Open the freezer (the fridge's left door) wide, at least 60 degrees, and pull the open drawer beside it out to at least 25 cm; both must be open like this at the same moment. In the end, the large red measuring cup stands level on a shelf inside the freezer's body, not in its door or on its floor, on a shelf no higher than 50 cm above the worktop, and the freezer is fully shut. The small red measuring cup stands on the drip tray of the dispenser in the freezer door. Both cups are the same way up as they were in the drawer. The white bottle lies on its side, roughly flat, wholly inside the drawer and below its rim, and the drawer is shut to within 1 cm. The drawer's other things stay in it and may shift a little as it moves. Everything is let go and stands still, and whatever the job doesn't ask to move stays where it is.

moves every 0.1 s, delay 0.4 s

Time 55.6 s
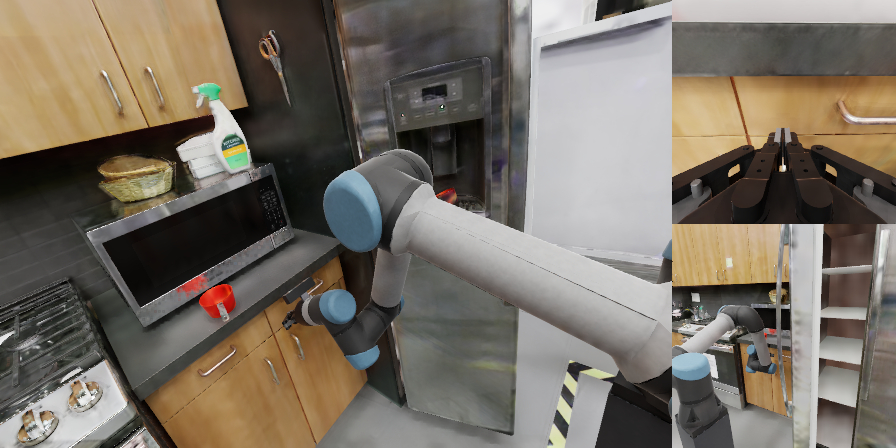C523 R430642429440550563572499570001

R477451445502507502500
R475449448502507503500
R474451458501507503500
R474454466501507504500
R480465479501505503500
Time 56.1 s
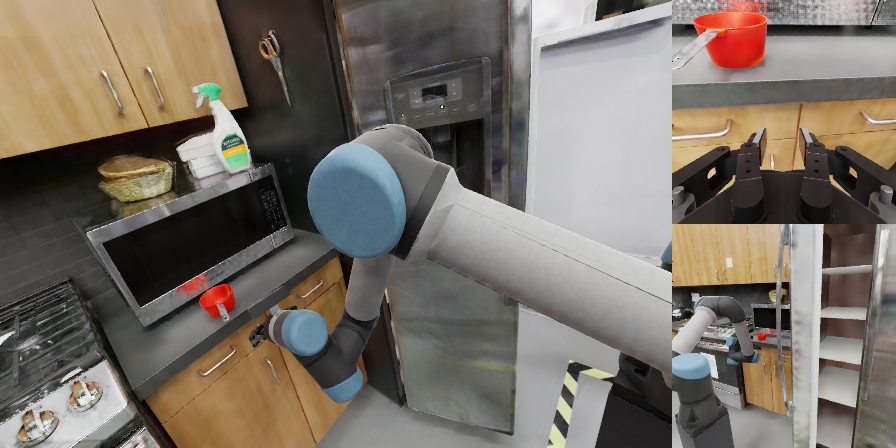C523 R422623402447546571579497561034

R485474486501504503500
R493485495
R496490498
R499494500
R499495500
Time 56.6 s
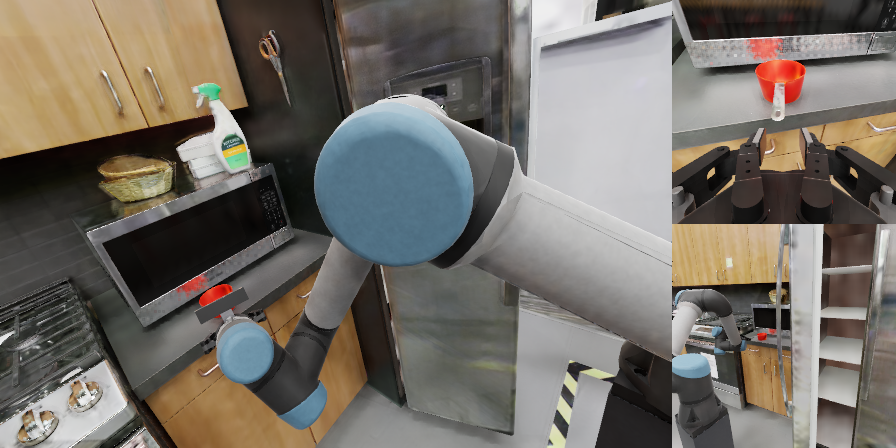C523 R412607388452543576584499554034

R499495500
R499496500
R500497500
hold
hold
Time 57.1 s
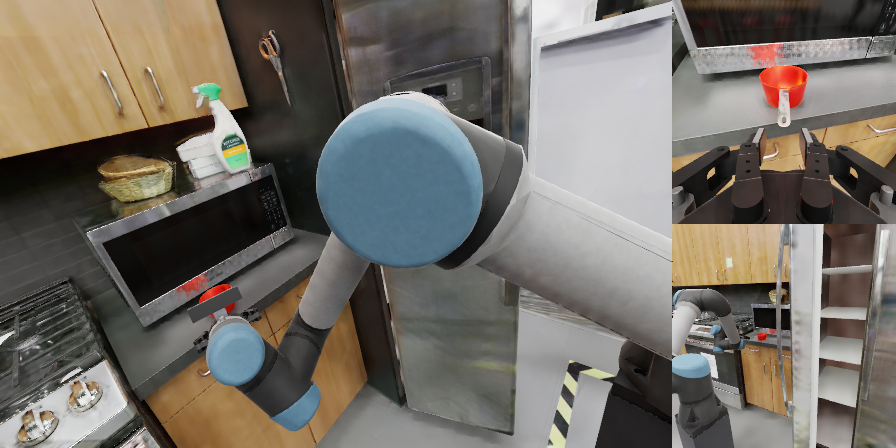C523 R411605387453543577585499553034

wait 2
R498502504
R496504507
R492509514
R490513519500499500500
R489515522
R490515521
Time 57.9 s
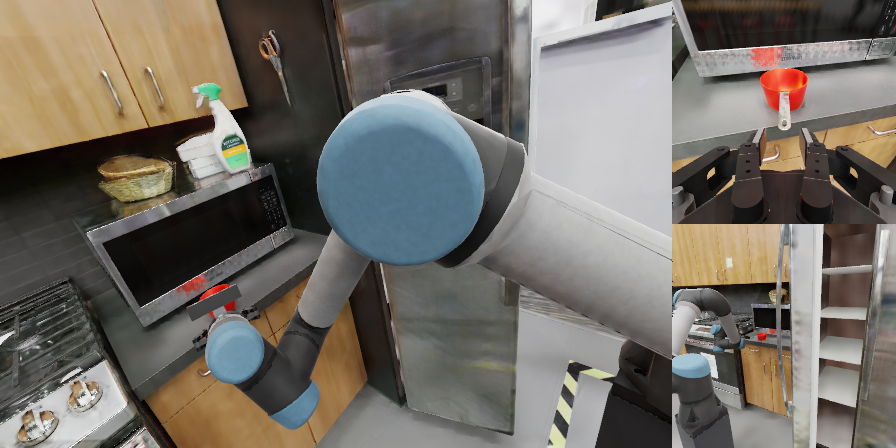C523 R410605388452542577585500553034

R492513515500500499492
R495511511500500499492
R498508505500500499467
R500507503500500499473
R501506502500500499476
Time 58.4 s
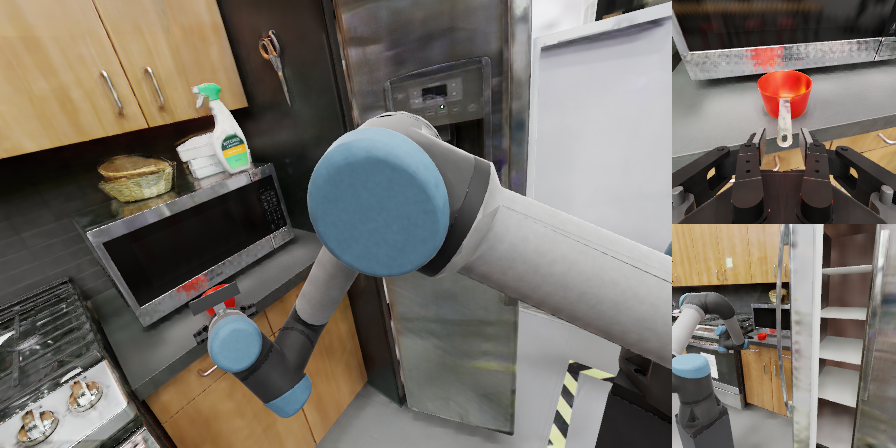C523 R405608397451542577584501554033

R501506502500500499486
R502503501499500499486
R503500499499500499486
R504491497
R505485496
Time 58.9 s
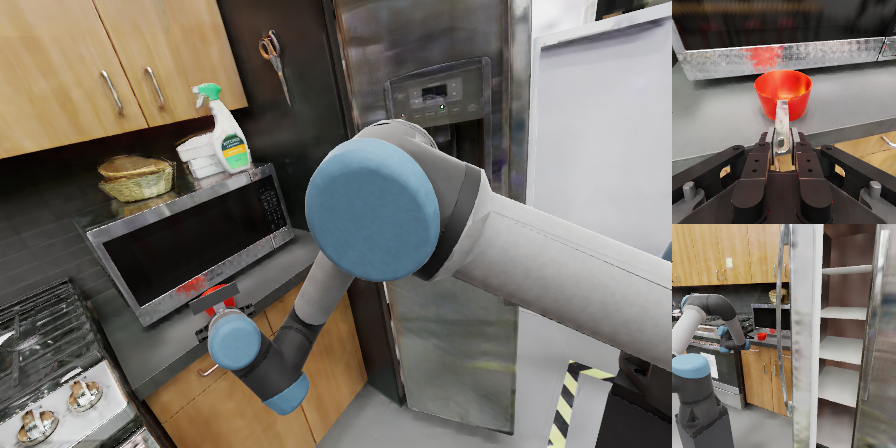C523 R404609398451542577584500554014

R505484497
R504488497
R502494498
R501497499
hold
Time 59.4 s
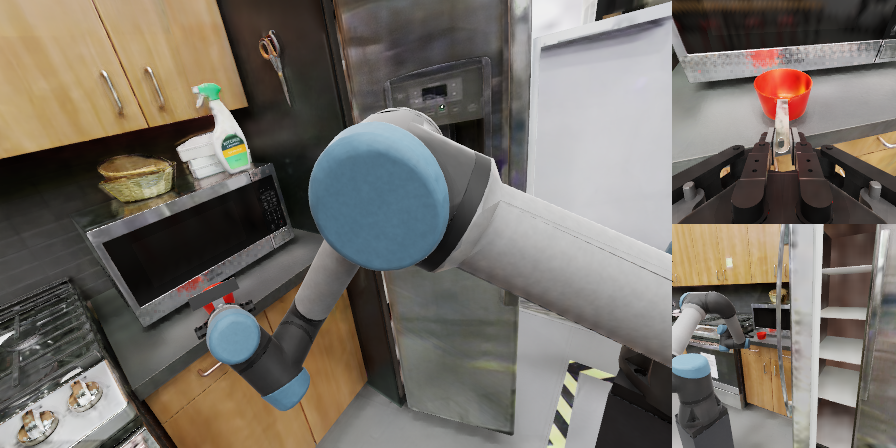C523 R406605397451543576584500554014

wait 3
R508498500499502500490
R515495499497503501490
R533490498492506501490
R545486498488508502490
R561481497485511502490
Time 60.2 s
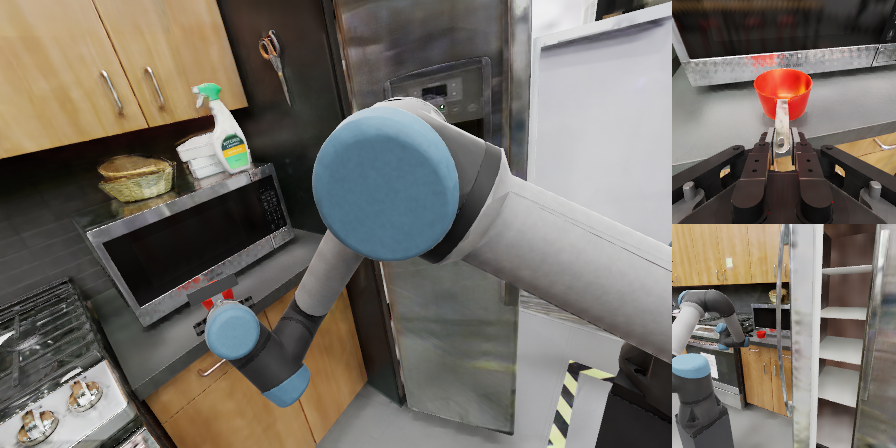C523 R407603396452543576585500553014

R567479497483512503490
R573479496482513502490
R573480496482514502490
R573481495483514502490
R574482495483514502490
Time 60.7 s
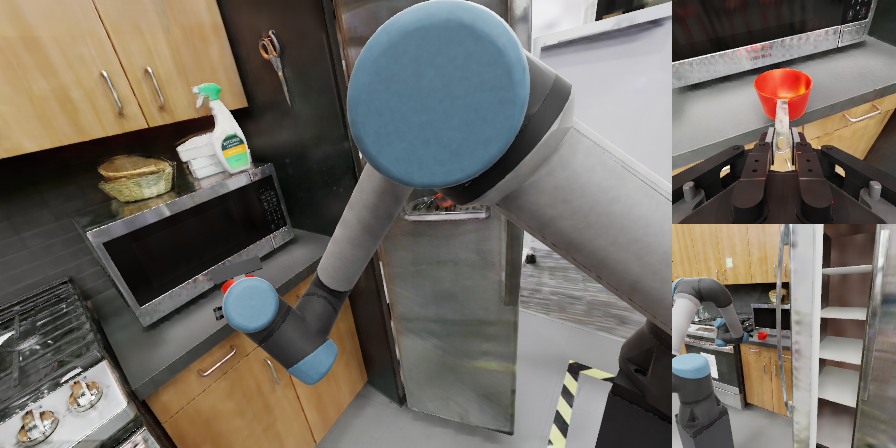C523 R426598394459554574590510542014

R574483495483514501490
R574483495483515501490
R573484494484515501490
R574484493484516501490
R574485492485516500490
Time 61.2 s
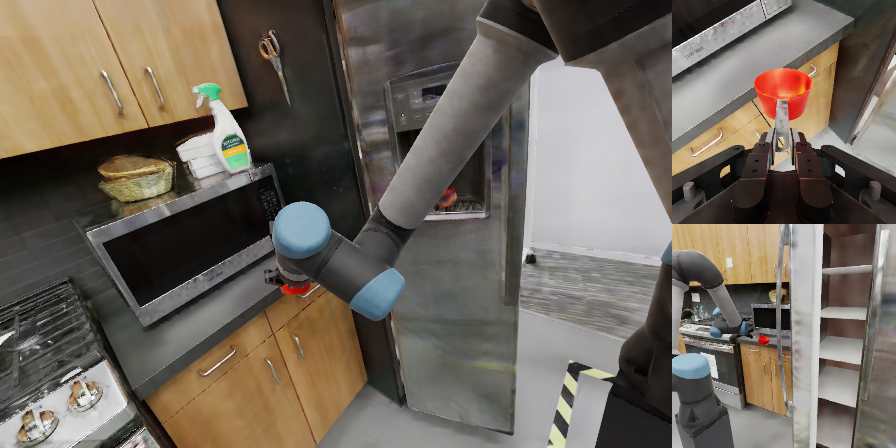C523 R463589391474574562597522514014

R574485492485516500490
R574486492486516499490
R574486492487516499490
R574486491488517499490
R574487491488517499490
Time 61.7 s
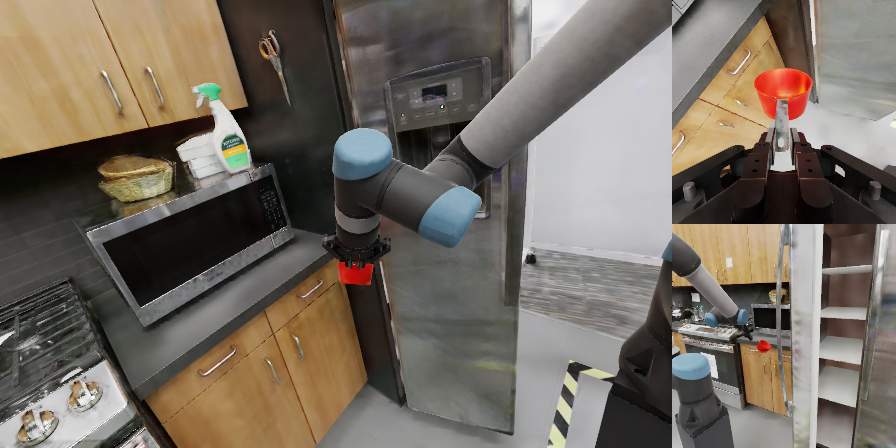C523 R498581387487588546596522484014

R574487490489517498490
R574487490490517497490
R574486490492518497490
R574486492492518497490
R574485494494517496490
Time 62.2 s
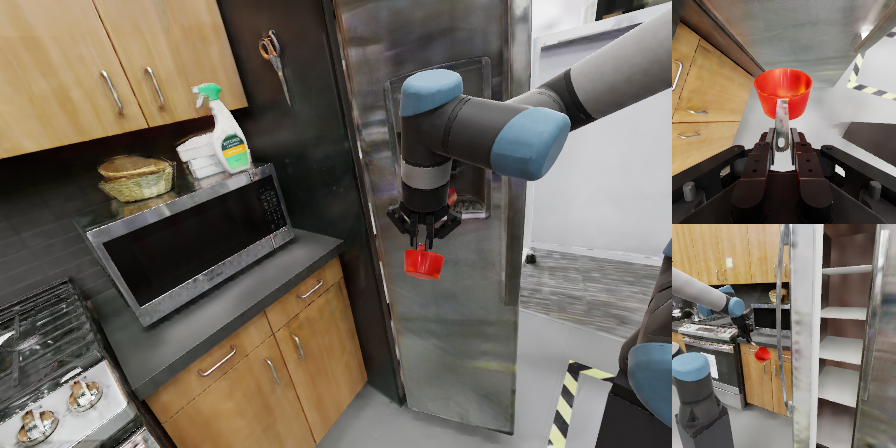C523 R529575383498595531590515458014

R573484495495516496490
R572482502499515495490
R571481507501513496490
R568479519504507496490
R566477527507503497490
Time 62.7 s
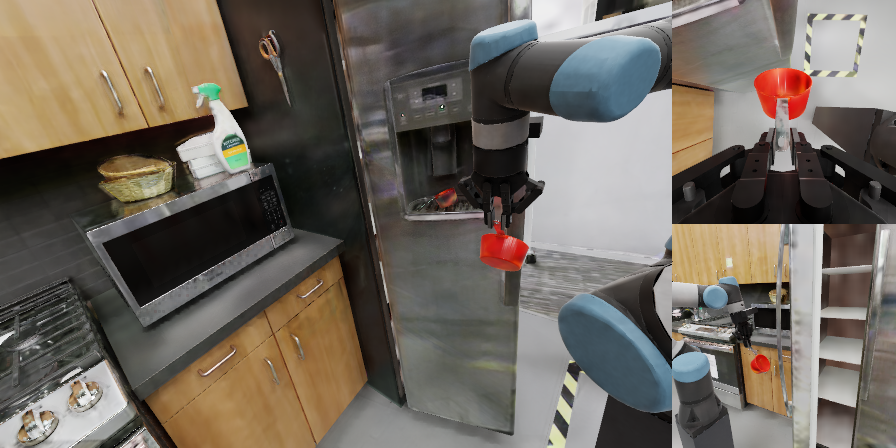C523 R566568378512598517573503432014

R559476540510496497490
R555476547512491498490
R546477556513484499490
R542477561513480500490
R533478566515476501490
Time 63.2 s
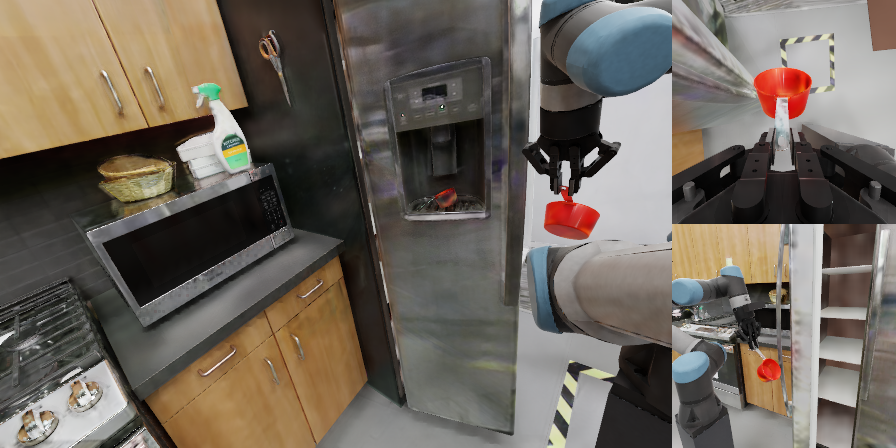C523 R595560384519596521566503425014

R529478569516473501490
R520479572518470502490
R516479574519469502490
R507480574521467503490
R503481574522466502490
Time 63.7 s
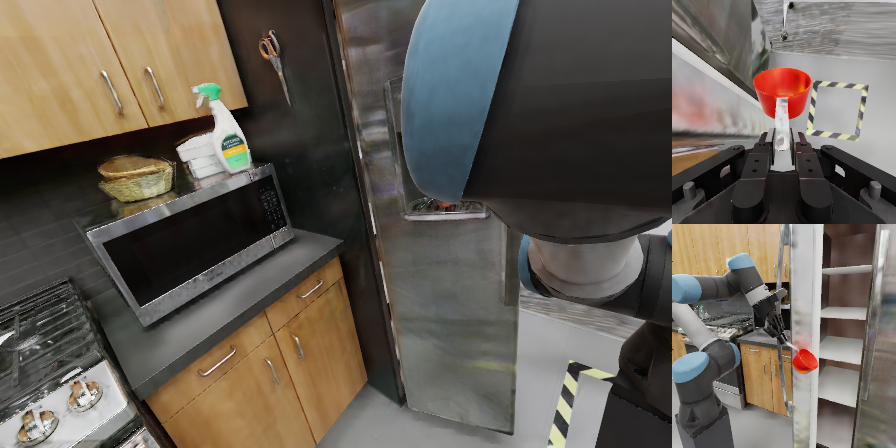C523 R615549414507587548587518453014

R494481574524465501490
R489481574525465501490
R479482571526467499490
R474482570527469498490
R471484560525474497490
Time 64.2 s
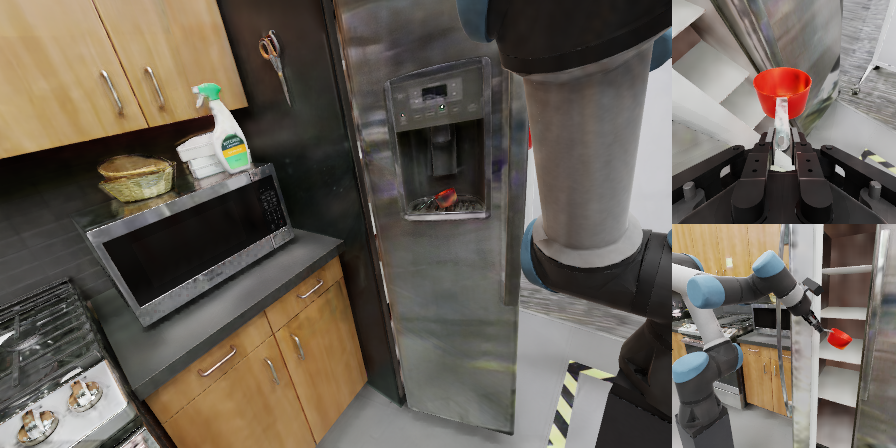C523 R618541444477570568596527505014

R472486553523478497490
R478491536516486497490
R484494526511491498490
R493497511505496499490
R498499506502498500490
